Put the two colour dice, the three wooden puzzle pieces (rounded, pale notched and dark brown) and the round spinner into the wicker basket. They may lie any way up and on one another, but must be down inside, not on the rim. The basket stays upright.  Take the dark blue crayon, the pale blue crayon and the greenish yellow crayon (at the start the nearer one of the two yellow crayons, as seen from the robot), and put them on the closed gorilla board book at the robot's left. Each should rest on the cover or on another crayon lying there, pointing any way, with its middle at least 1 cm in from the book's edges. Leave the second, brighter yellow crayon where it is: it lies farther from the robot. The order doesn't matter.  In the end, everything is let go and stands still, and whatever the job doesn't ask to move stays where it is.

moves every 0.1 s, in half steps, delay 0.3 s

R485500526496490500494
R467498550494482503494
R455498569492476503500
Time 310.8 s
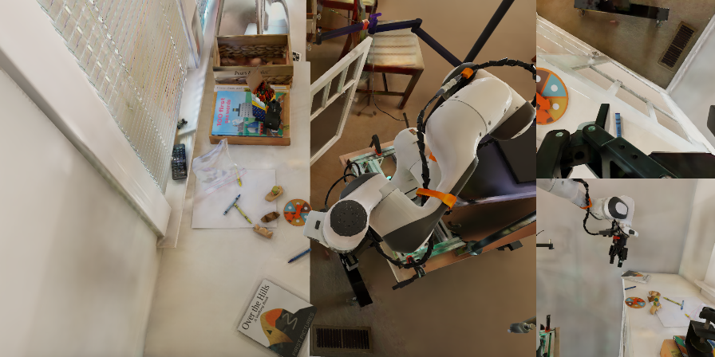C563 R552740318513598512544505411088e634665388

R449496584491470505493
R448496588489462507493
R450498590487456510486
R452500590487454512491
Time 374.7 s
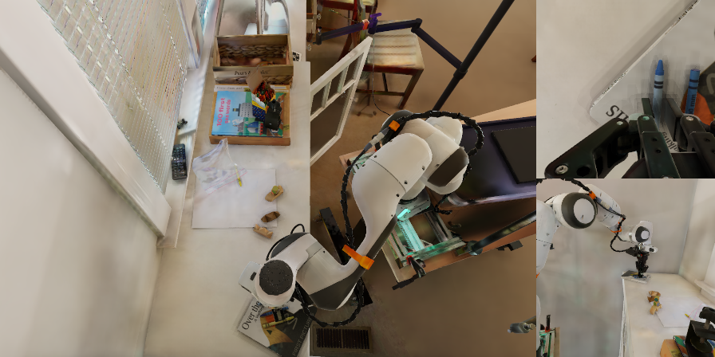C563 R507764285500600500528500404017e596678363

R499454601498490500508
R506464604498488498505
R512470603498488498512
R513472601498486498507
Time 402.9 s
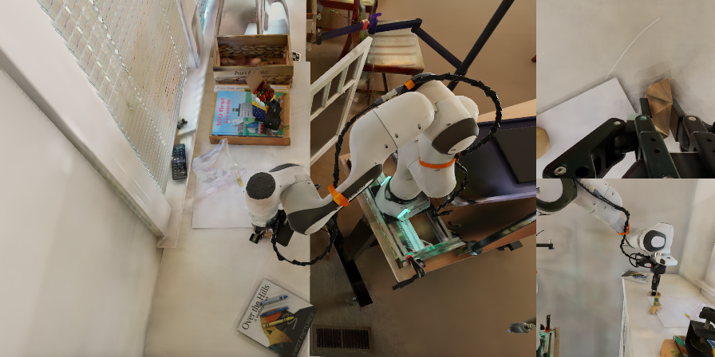C563 R499769337501600499456500410021e605670382

R502498502
hold
hold
hold
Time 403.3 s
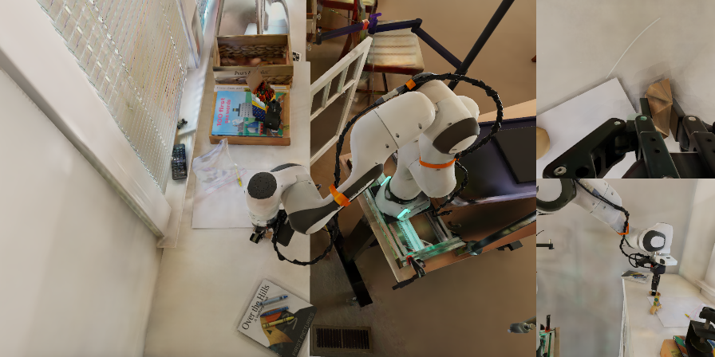C563 R499769338500600500456500410021e605669382

hold
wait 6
R502480500
R500462500
R507438527500498500490
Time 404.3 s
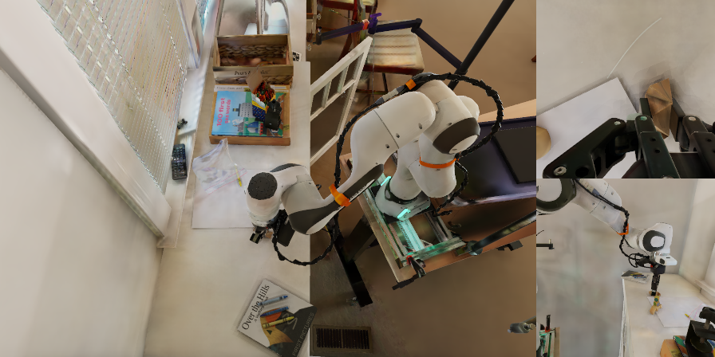C563 R499769338500600500456500410021e606669382

R516422553498494502490
R528416585498484502490
R536416609498476504490
R541430610498472504490
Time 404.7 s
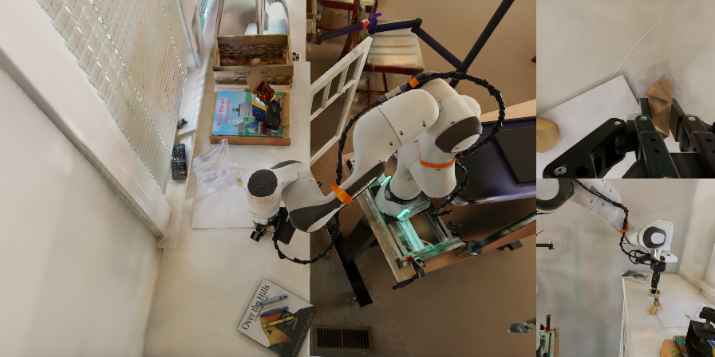C563 R500764339500600501456501410020e608669383

R544446602498470504490
R543458592498470504490
R540464584500468504490
R538466584500468504490
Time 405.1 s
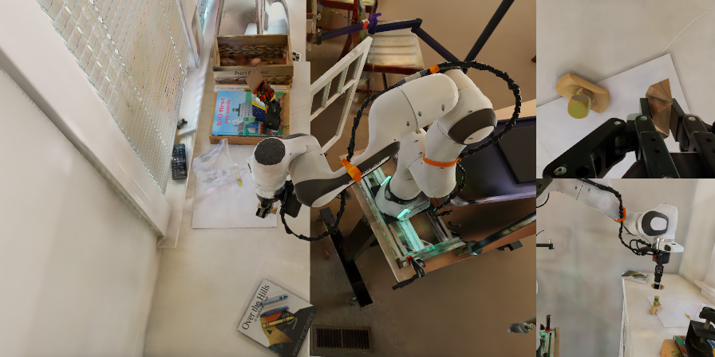C563 R503751354499600501463500407020e617666388

R536466585500468504490
R534464585500466504490
R534464587500464504490
R534464585500464504490
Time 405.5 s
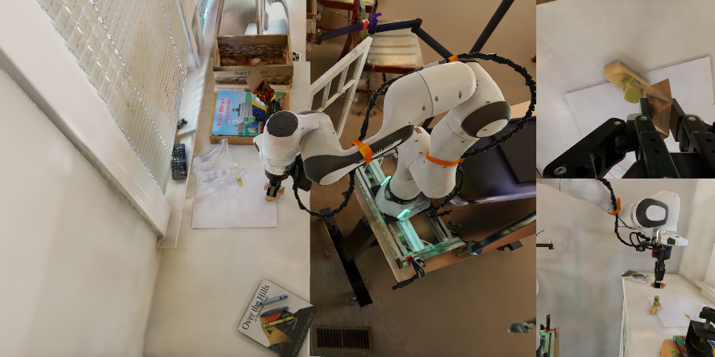C563 R508744367497600501476500403020e627665392

R534466585501462506490
R532468587501462506490
R532470587501460506490
R532472587503460506490
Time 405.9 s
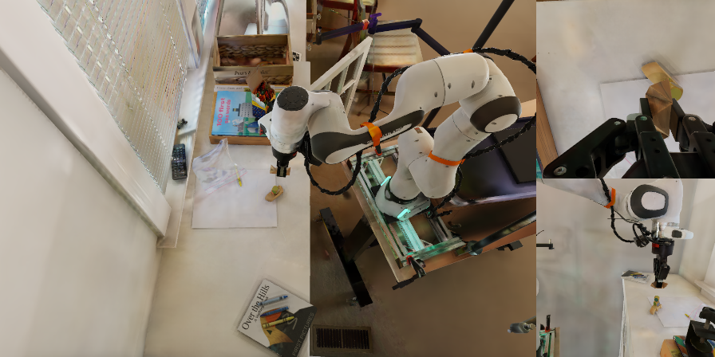C563 R513738380496600501491500400020e635665396

R530474587503460506490
R530474587503458506490
R528478587503458506490
R526482590503458506490
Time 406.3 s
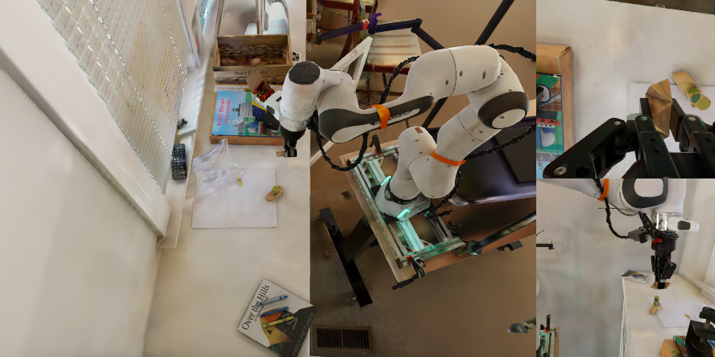C563 R517734392494600500506501400020e641666399

R524484590505458508490
R522488590505458508490
R520490592505456508490
R520490590505456506490
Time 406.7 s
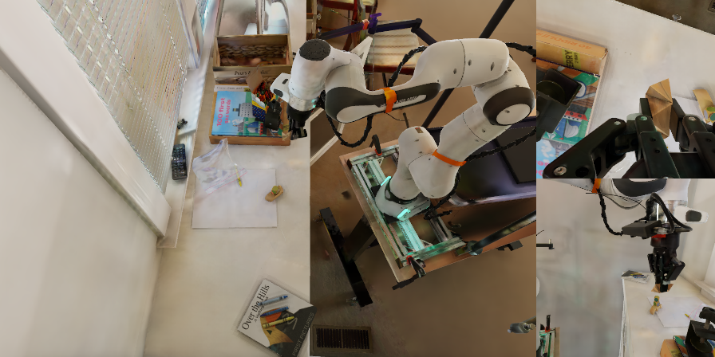C563 R522729407492600500526502404020e647667402

R515490593505456508490
R511488593505456508490
R506484592507458507490
R494480593507458507490
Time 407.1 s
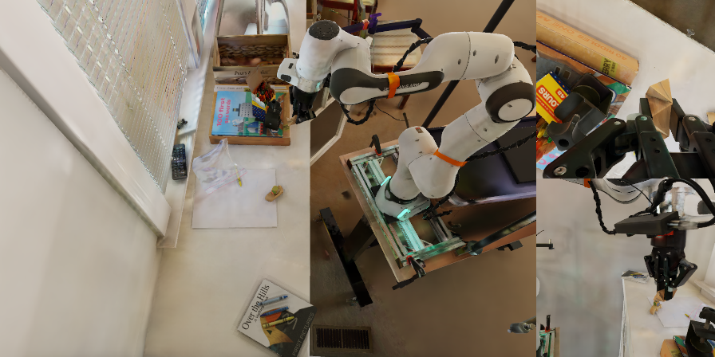C563 R525727422490599500544505410020e652669405

R484478594507458507490
R475476595507458509490
R463478597509458507490
R450480596511458507490
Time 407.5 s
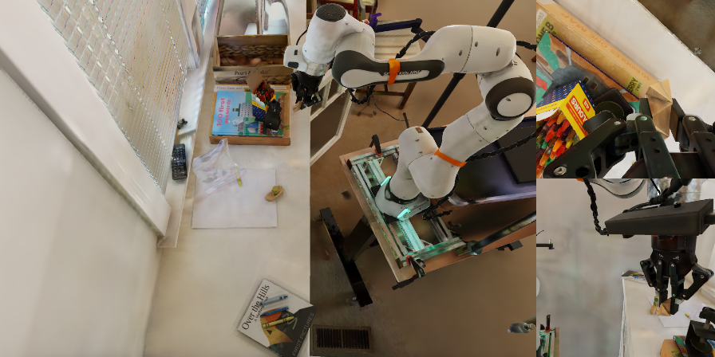C563 R528727436488599500560507421020e654670408

R442482595511458507490
R434484596513460509490
R428486597511460509490
R426484597511462509490
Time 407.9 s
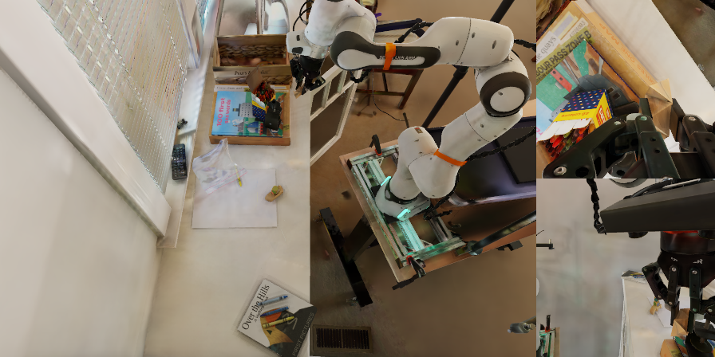C563 R528725450485599499574510433020e651669410

R422486595509462509490
R418484594509464509490
R416486594511464509490
R414488596513466509490
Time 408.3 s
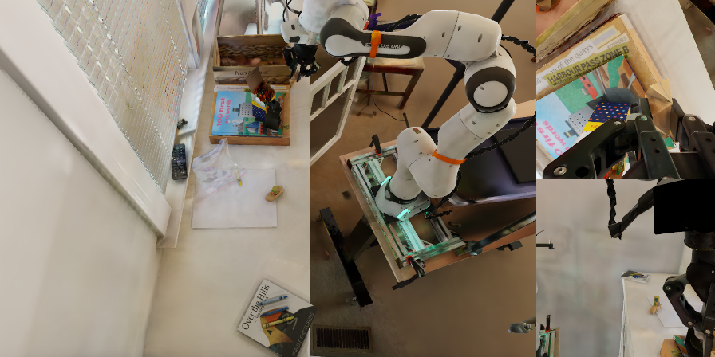C563 R524725463484599499584513448020e643668412

R412490598515466508490
R413490600515468508490
R413496602517470506490
R413502604521472504490
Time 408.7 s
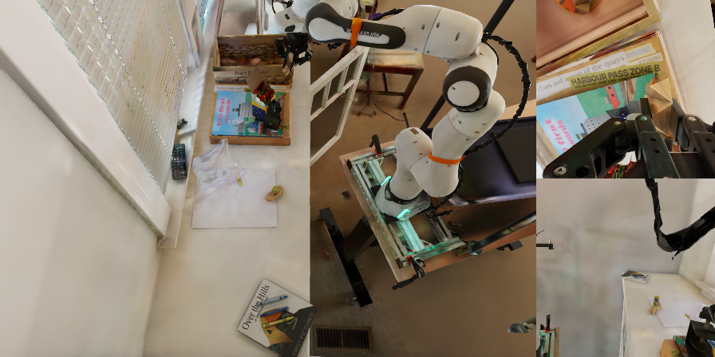C563 R517725475481598497591516463020e630667411

R417510604520472500490
R419526602520474498490
R421538600516474498490
R426542591512476499490
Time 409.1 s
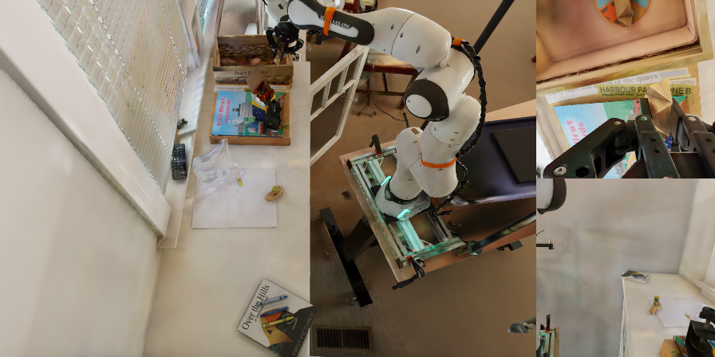C563 R508725487476597496594523476020e610669405

R427552585510478499490
R428558579508480501490
R429568568506484501490
R431576562504490504490
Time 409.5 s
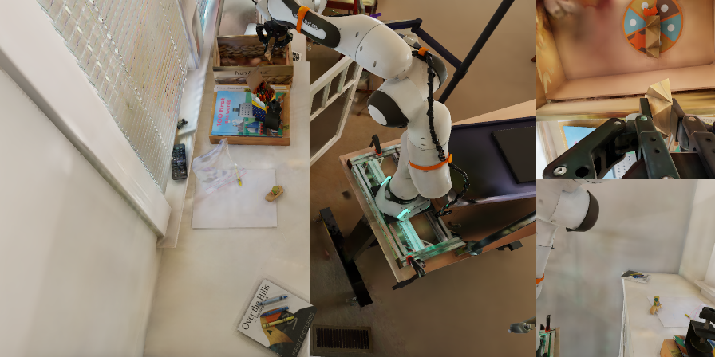C563 R500730499477597500596523487020e591676406

R435586552502492504490
R441588545502494504490
R450566540505496506490
R460560535505496508490
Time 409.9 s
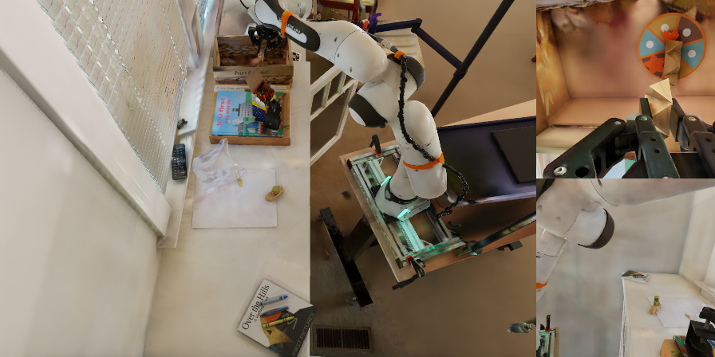C563 R493739506478598500597522492020e581684411

R465554530505496509490
R471552527503496510490
R475552525503496510490e498510518
R478548523503496510490e500506518
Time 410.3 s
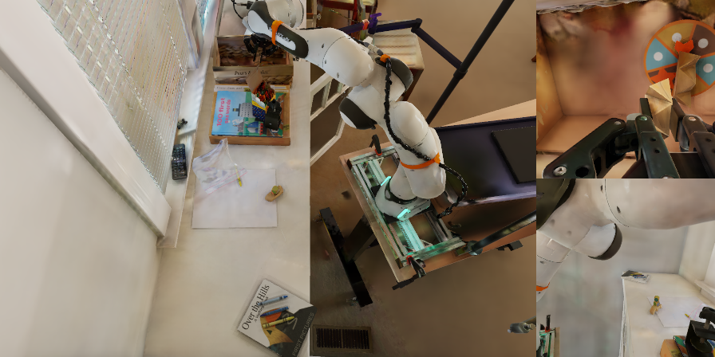C563 R489750508481598500598519493020e576689413

R482542522503496510490
R488532521503498508490
R490526519503498508490
R490526519503496508490
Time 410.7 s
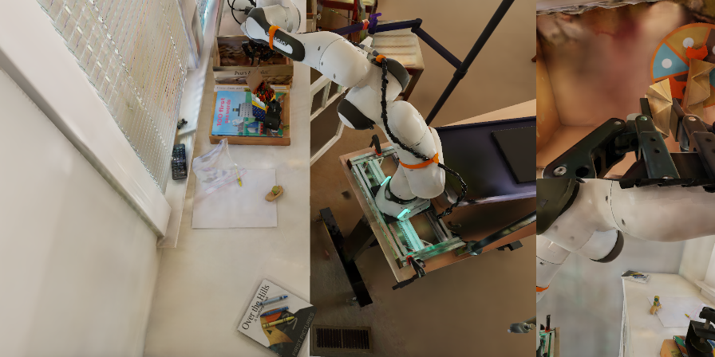C563 R487756509480598500598520493020e575690414

R490528519503496508490
R490530517503496508490
R488526517505498508490
R488520517505498508490
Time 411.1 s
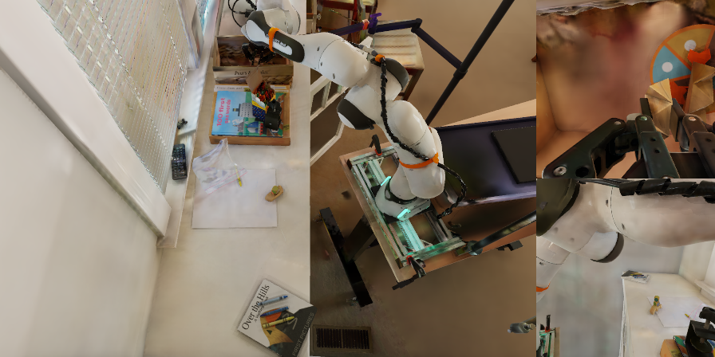C563 R487759509479598500598521493020e575691414

R488516517503498508490e506500513
R488512517503498506490e506500513
R490512517503498506490
R492506517503498506490
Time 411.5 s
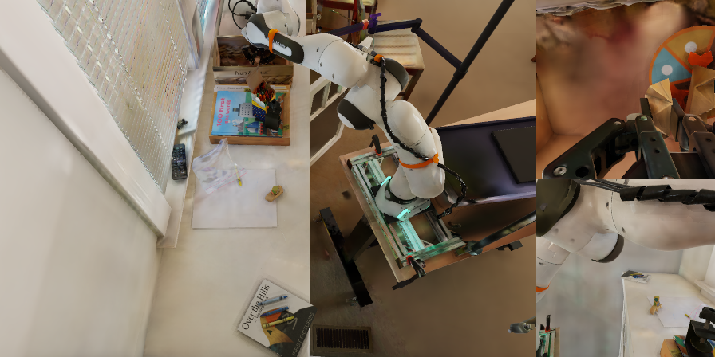C563 R487761509479598500598521493020e575691415

R494502515503498506490
R497498508
R498498502
hold
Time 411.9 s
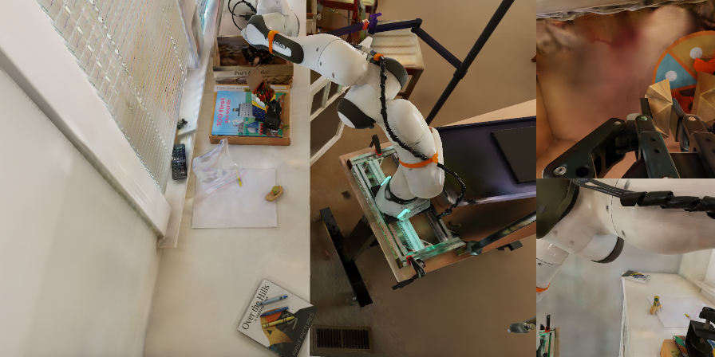C563 R486763511478597501597522494020e575691416

hold
hold
hold
R502504500
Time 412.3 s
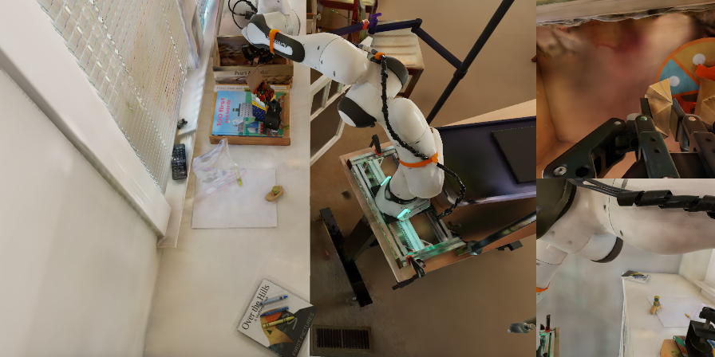C563 R485762511476597501597524495020e576691416

R502504500
hold
hold
hold
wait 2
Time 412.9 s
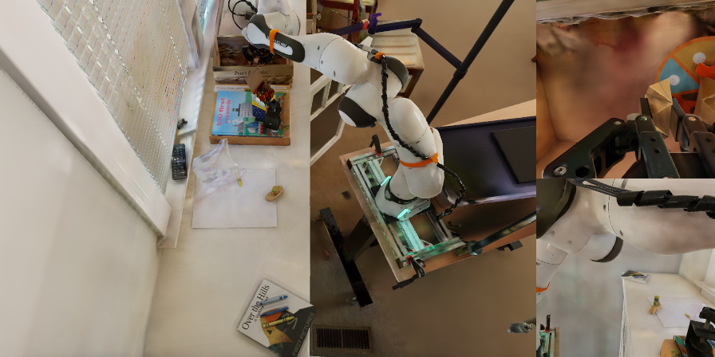C563 R485763511476597501597524495020e576691416

R500498500500500500514
R500498500500500500512
R500500500500500500512
hold
hold
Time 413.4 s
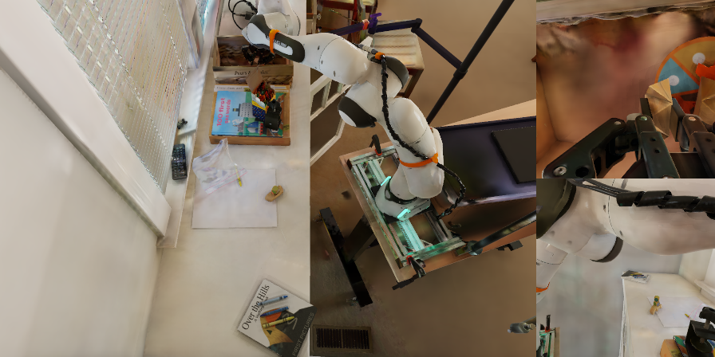C563 R485763511476597501597524495024e576691416

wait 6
R506472499
R514444498
R529406489
R544378477
R557364455
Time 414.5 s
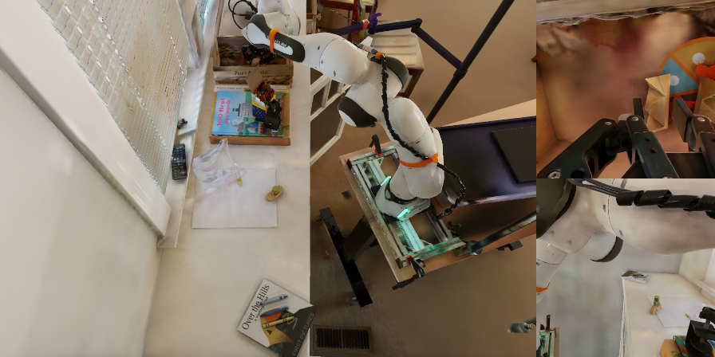C563 R485762511476597501597524495033e576691416

R565362436
R569380418496504496500
R569398402494506497500
R565428396491508495500
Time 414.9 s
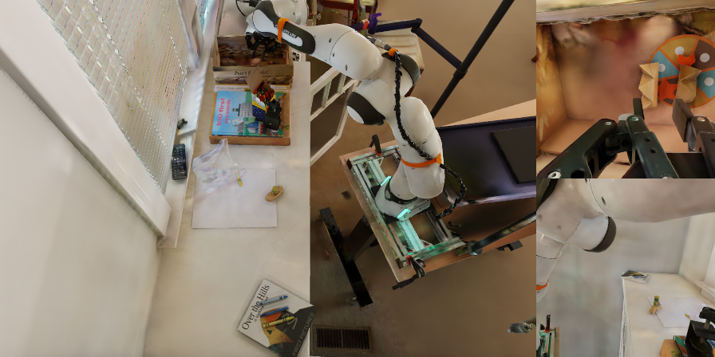C563 R491745510475597503597525497033e582684414

R561446395489510495500
R557462395489512495500e615450481
R555470397489512495500
R551472396489512495500
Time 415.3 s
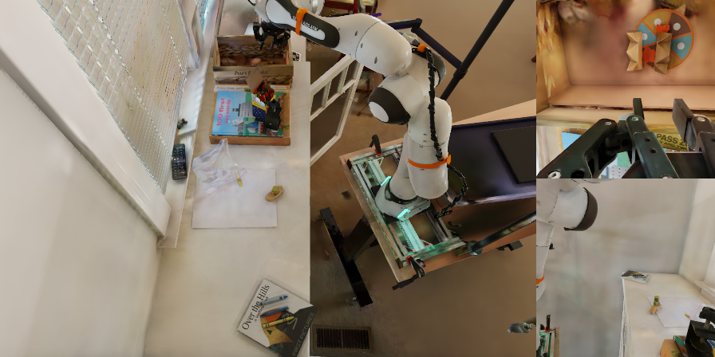C563 R499729500476597504597524496033e595675408

R548472394492512497500
R546474392492514497500
R546478392492514497500
R544482392494514497504
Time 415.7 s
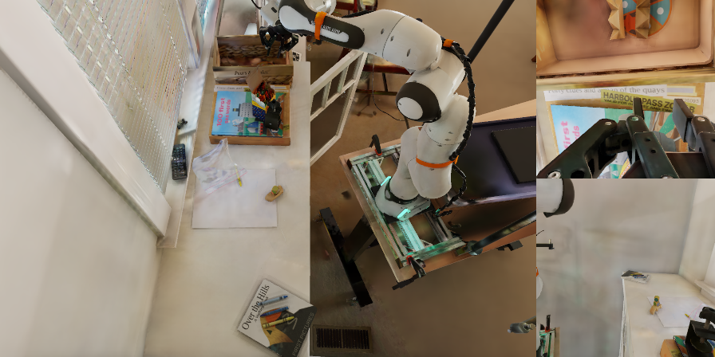C563 R505724487480598503597521491033e609669405

R544484394493514495500
R542486395493516495505
R540488395493516493500
R537492397495518492500
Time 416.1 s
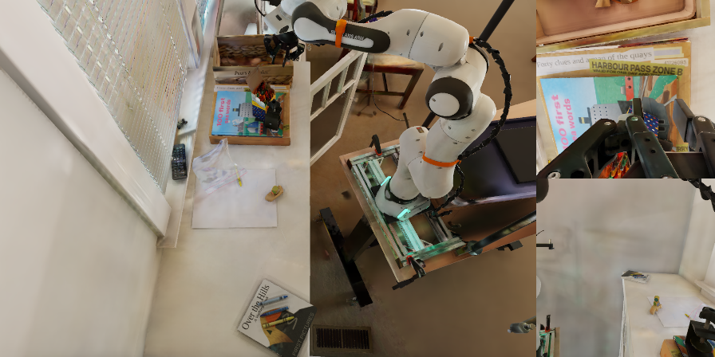C563 R510720472481598502597519486035e623666405

R535494399495518492500
R529496402495518491500
R525498403497518490500
R518498405497520490500
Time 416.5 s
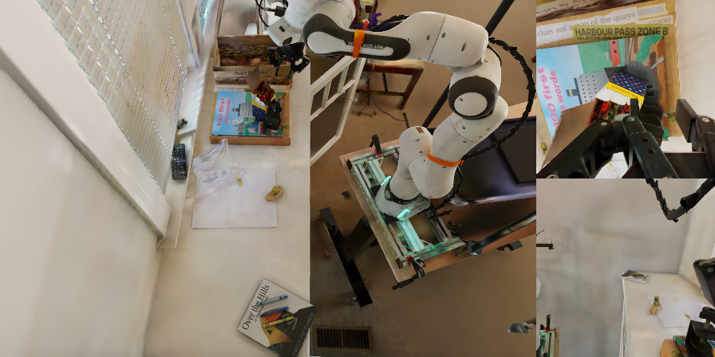C563 R513718457483599501597517481038e633666405

R514500408499520490500
R508502409499520490505
R504504411499520490505
R502506411499520490505
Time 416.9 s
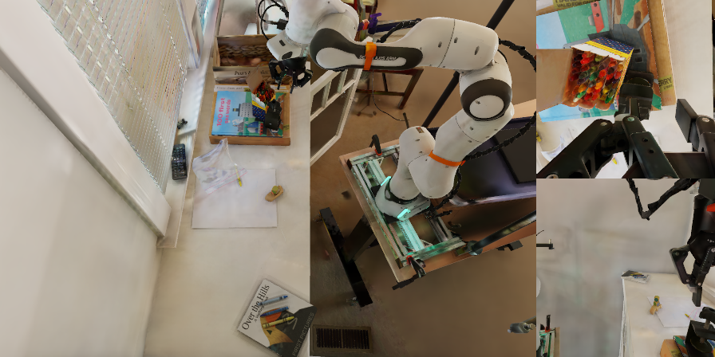C563 R515718441486599500596514475038e638666404

R502508411499520490500
R502512413499520488500
R502516413497520488500
R500520413497520490500
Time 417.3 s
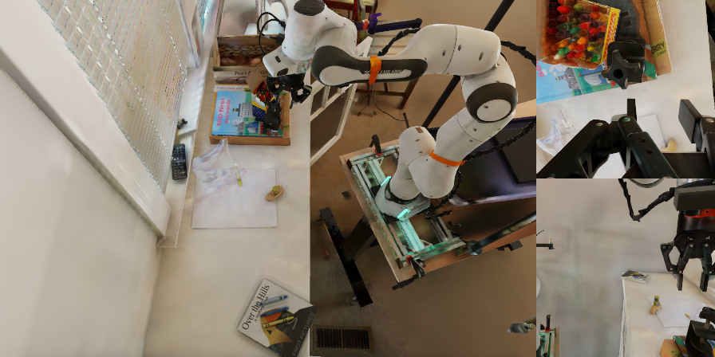C563 R514718428488599500595511470044e639666403

R496524412497520490500
R494528410497518490500
R490530409495518491500
R486532409495518491500
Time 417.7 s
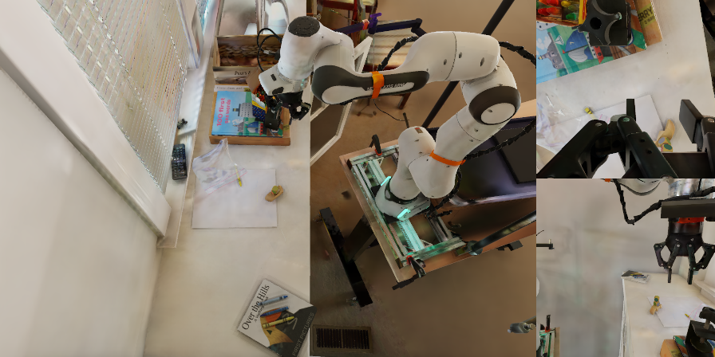C563 R513721412492600501593508463045e639666401

R482534409495518491500
R478538412497518492505
R476540412497518492505
R474544412495518494500
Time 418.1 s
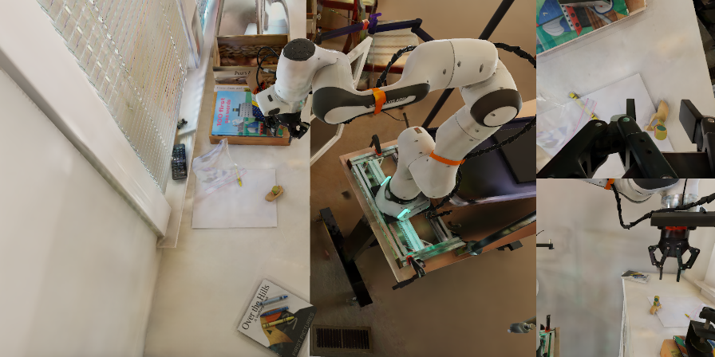C563 R513725398495600501591505459045e637665399

R474546416495516494500
R477536440496514496500
R480536452496514496500
R481534460496512496500
